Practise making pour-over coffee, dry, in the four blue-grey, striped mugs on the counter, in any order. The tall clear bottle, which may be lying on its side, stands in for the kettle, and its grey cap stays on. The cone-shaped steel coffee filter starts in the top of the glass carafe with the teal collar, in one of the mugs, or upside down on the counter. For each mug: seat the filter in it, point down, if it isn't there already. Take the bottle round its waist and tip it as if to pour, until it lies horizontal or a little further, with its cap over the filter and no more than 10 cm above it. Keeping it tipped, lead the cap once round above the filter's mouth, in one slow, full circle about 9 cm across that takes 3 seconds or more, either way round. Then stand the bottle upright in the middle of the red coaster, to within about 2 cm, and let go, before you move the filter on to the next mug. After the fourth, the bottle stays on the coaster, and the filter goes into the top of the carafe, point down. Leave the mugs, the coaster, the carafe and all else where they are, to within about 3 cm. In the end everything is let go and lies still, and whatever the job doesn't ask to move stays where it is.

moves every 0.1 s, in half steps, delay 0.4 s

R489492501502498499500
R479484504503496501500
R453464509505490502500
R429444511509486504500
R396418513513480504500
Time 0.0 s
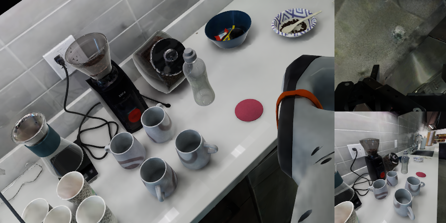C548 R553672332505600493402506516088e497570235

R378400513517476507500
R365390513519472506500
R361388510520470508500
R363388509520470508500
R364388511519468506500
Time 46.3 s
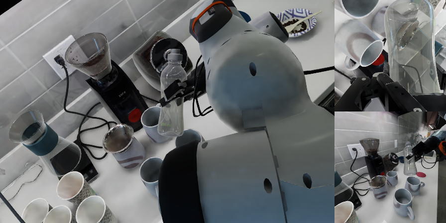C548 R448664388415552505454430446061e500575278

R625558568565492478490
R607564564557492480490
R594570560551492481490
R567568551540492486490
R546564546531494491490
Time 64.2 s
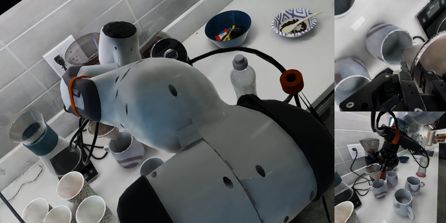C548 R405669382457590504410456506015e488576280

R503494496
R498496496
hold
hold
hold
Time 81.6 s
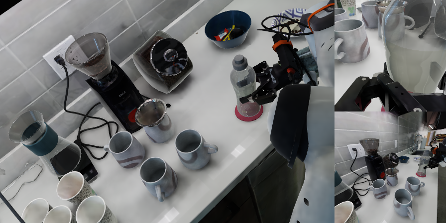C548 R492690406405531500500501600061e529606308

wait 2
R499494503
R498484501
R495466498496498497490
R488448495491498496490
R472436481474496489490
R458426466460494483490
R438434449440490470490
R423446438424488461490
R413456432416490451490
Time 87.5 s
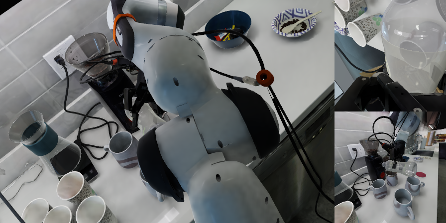C548 R426670374467564430567568530061e479605312

R535500446504504507490e507438438
R536502452504504507490
R536500461505504509490
R540500468505504509490
R545502479505504509490
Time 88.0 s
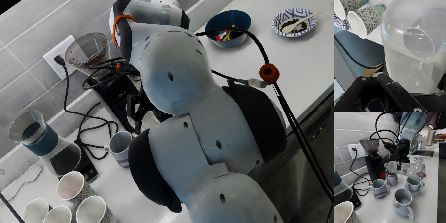C548 R430669366466563430567569529061e480595305

R549502486505504506490
R550504497505502506490
R549504504505502506490
R545502513503502505490
R541502519503500505490
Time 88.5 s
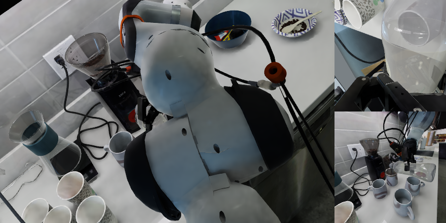C548 R437668362465562430567569528061e482591301

R534500527
R530502536
R521504545
R515506551
R506506555
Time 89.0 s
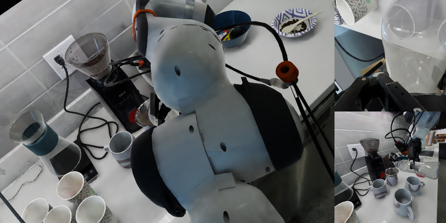C548 R445669365463563432567569528061e484591301

R498506553e492560549
R493504544499498507490e491550540
R488504538499500507490
R483504533
R481502528
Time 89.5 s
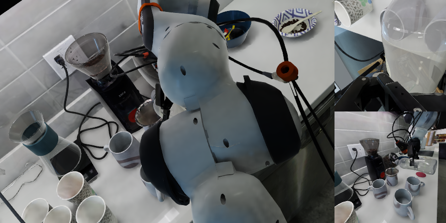C548 R448668372464564432567568529061e484596307

R481500525
R486498521
R485498519
R485496519498504505490
R483496520498504505490
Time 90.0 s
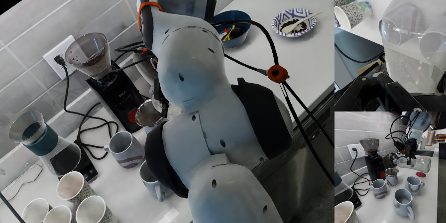C548 R447669378464564432566569530061e483603312

R488496515498506505490
R491498514498506505490
R494498510498506505490e498510505
R496496509498506505490e498508505
R496496506498504505490
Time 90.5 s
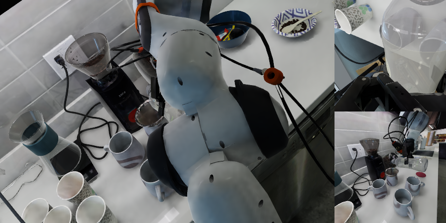C548 R445669380465564431566569531061e482606314

R496498505
R496500505
hold
hold
hold
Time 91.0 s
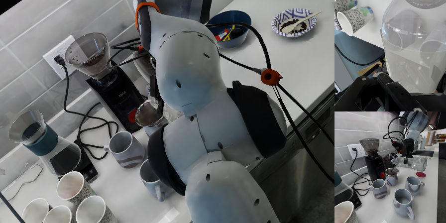C548 R444669381464563432566569530061e482608315

hold
hold
R508500503506502504490
R514502506512504510490
R531508516526508520490
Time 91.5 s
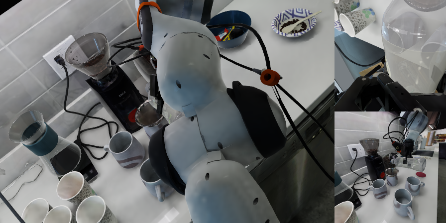C548 R444669381462563432565570529061e482608315

R542510521538514530490
R560508521552518541490
R572504517560522548490
R577504510568522548490
R578506503572524548490
R573510498576522544490
R570514496578522539490
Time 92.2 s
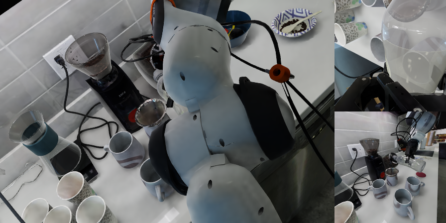C548 R451672390450570448557571541061e485601311

R568516497579524531490
R569516498579524527490
R569516498581524522490
R570516500580526515490
R570518500577528510490
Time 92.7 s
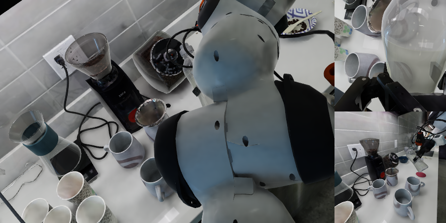C548 R468674400426567491546560566061e493586297

R567518499574528505490
R556524496565526500490
R548532493555524499490
R530540489540518495490
R518550486529512494490
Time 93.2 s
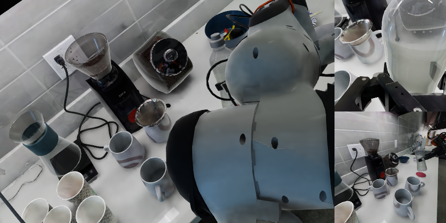C548 R483676408420547536552528581061e499581290

R503550483515506494490
R493548481505502497490
R487536480
R485524479
R485516479
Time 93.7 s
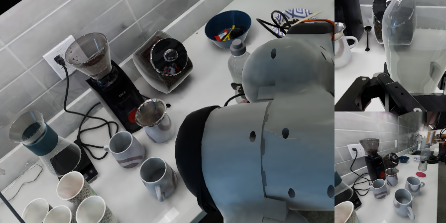C548 R494680411426531560564502577061e501581290

R487512480
R487512480
R486512478
R489512479
R491508482
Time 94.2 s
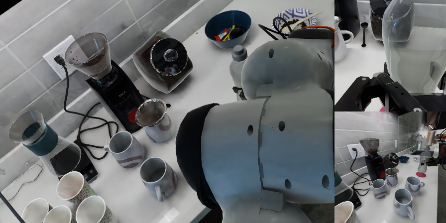C548 R494683411427531562565500576061e501583292

R496500488
R498496492
R500492496
R501494497
R501496497
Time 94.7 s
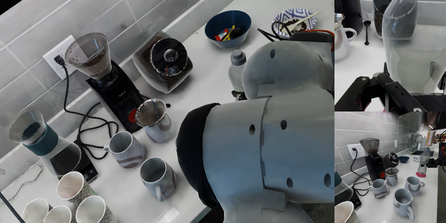C548 R493686409427531561564501577061e502583292

hold
hold
R500510500
R500516500
R500522500
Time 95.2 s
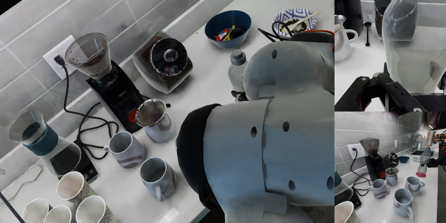C548 R492684409427530561564500577061e502582291

R501526502
R502530504
R504530507
R503530510
R503530510
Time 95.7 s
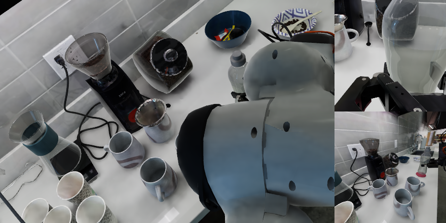C548 R492685408427530561564501577061e502582291

R502524513
R502518513
R503514514
R503510514
R504510516
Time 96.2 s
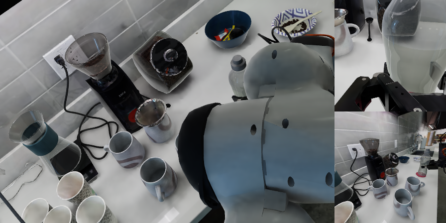C548 R492688407427531560564501577061e502583292

R503510514
R503508514
R503506514
R501502511
R501500506
hold
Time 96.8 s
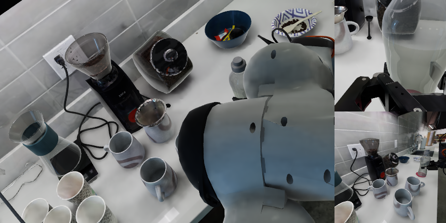C548 R492690407427532561564501577061e502583293

hold
hold
hold
R500500500500500500527
R500500500500500500527
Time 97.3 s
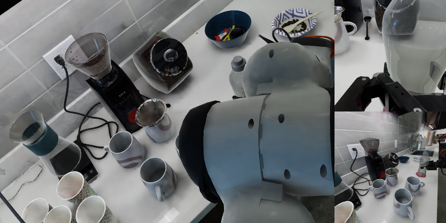C548 R492690409427531561564500577061e502584295

R500500500500500500527
R500500500500500500527
R500500500500500500518
R500498500500500500508
hold
hold
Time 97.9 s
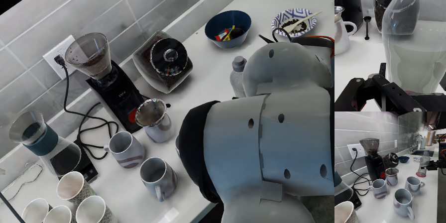C548 R492691409427531561564500577075e502584295

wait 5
R507496492
R515494486
R534484469
R550476452
R561462430501496497500
R566446414503492496500
R546418409506484490500
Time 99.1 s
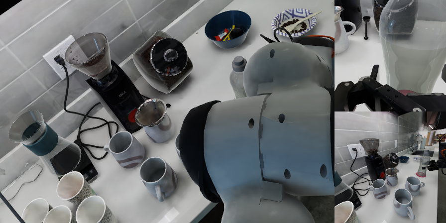C548 R494690409427531561564500576088e502584295

R525396408511478486500
R492366414519468477500
R467346418525460469500
R451334422528454463500
R445330423529452460500
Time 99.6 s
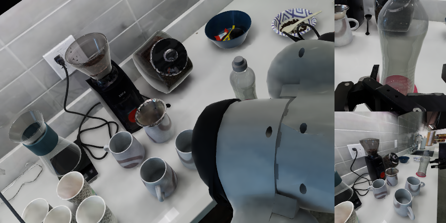C548 R507684400426532559561496579088e506581288

R436346432532450457500
R431364441533448454500
R417398457535444450500
R406426470539438444500
R395460484540434441462
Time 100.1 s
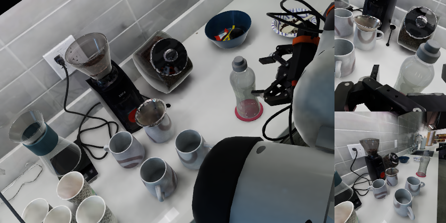C548 R502655388419539544535472589088e507572267

R391486498541434441462
R390518514541436443466
R392544526541440445476
R394578539538444447486
R398604550535448450495
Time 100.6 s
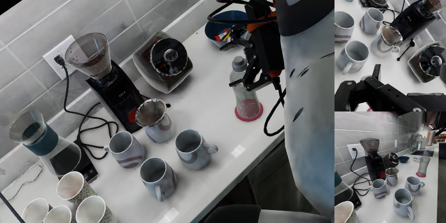C548 R485636381421556524488447584079e506569254

R397622557534450453500
R398630564533450454500
R401630565532454457500
R404626563529458460500
R418610555525466469500
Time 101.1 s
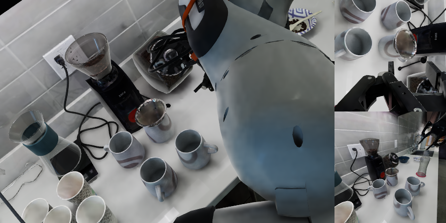C548 R463646384435575513444441557050e501570259

R433596550521472476500
R457568540514482484500
R475546531510490488500
R490520523510494493500
R497504520508496494500
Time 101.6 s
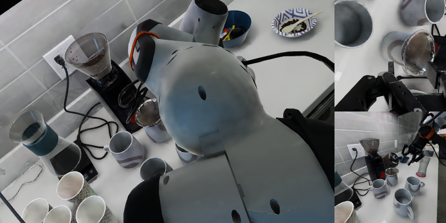C548 R443671392449586510420449531050e492573274

R498496514507496496500
R497494513507496496500
R498496510507496496500
R498496510506498495500
R497498508504498495500
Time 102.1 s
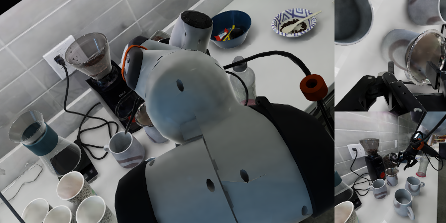C548 R439679395453587510416452525050e488576280

R497498504
hold
hold
hold
hold
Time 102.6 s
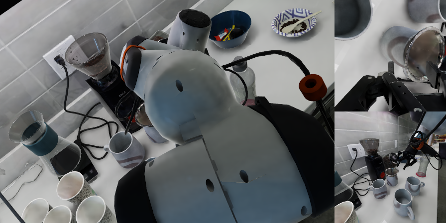C548 R439678397453588512415452523050e488576280

hold
R498504501
R495508503501502497500
R490516503502502495500
R483522502501502493500
R479528502501502493500
R479532502501502493500
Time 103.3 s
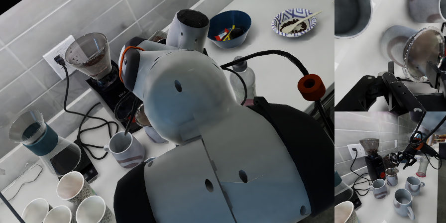C548 R438678397454588512415453522050e487576280

R481534503
R484534504
R487534505
R488532506
R486526507
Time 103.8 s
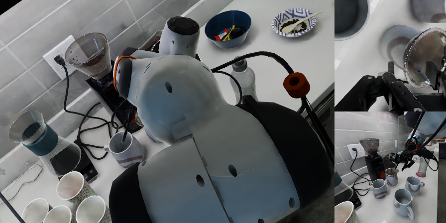C548 R435683398458590513413456521050e485578282

R486522507
R485516506
R487510505
R490504503
R492500502
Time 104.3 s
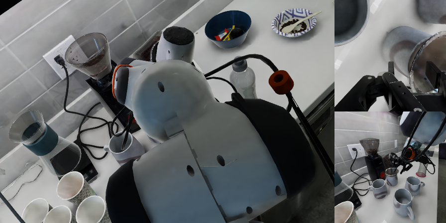C548 R433689398460591513412458521050e483579285

R492498502
R492496502
R494496501500502504460
R494498501500502504460
R496500500501500502460
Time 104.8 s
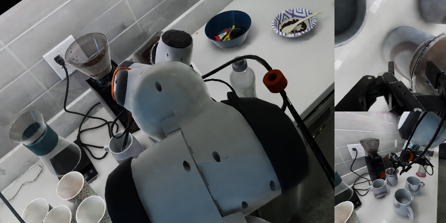C548 R433691399461591513411459521050e482580286

R497500499501500502463
R500500500500498500473
R502500499500498500483
R501502497500498500485
R501502497500498500485
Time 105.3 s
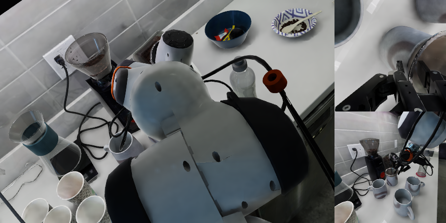C548 R432691399459590514413457522022e482580286

R501502497500498500485
hold
hold
hold
hold
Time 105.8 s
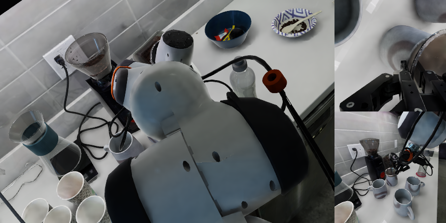C548 R431691399459590514413457522015e482580286

R502496499
R502490499
R502470499
R501452497
R503422496
R504396495
R508386494
R509388491
R510412488496504497490
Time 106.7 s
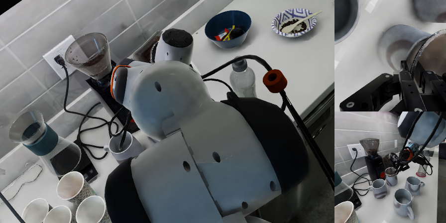C548 R431689399458590514413456521015e482580286

R510436488495504496490
R511462490495504496490
R510478493497504495490
R510486493497504495490
R510488493497506495490
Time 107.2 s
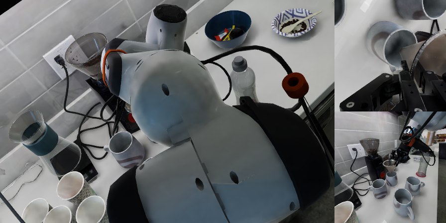C548 R430672400457589514413455519015e485577281

R510488493497506495490
R511488495497506495490
R508486494
R506488495
R503492496
R501498497
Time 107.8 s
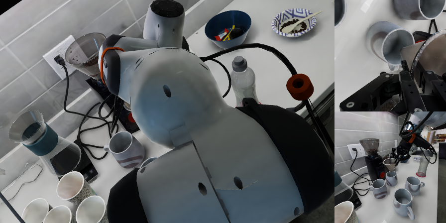C548 R431670400458590514413456520015e486576280

hold
R499504498
R500504500
hold
hold
